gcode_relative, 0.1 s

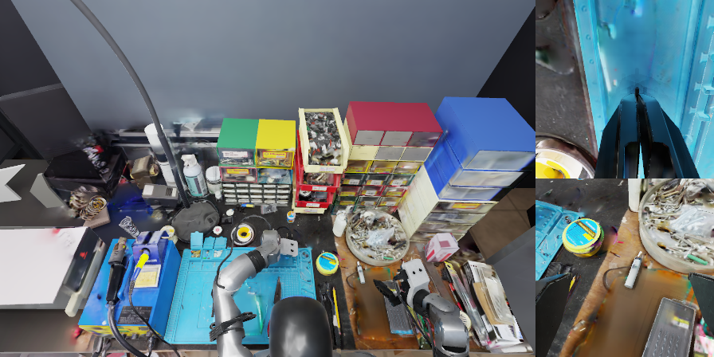R 228 -273 163, 73 35 -58, 38 -92 -7, 82. L 357 55 18, 15 -3 -99, -99 3 -15, 1. Camera -74 66 935, 65 0 -76, 1 -100 0

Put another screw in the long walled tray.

T2 G91 G1 X0.0 Y0.0 Z-0.6 A0.1 B0.1 C0.4 S14.2
